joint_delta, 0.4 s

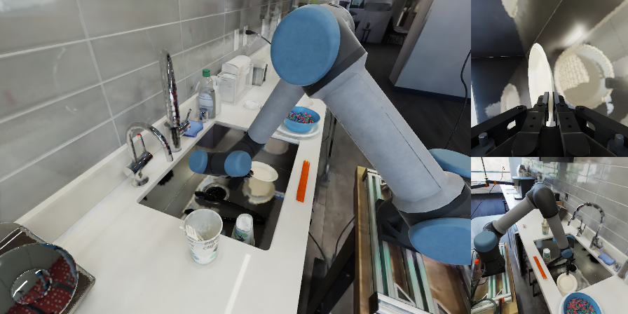R joints -190 -38 104 -131 -140 -149, 502 -139 -94, -40 -71 -59, 28 51 -81, 5. Camera 306 551 532, 28 -74 -61, -92 -39 5

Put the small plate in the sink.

R496538483486505507521
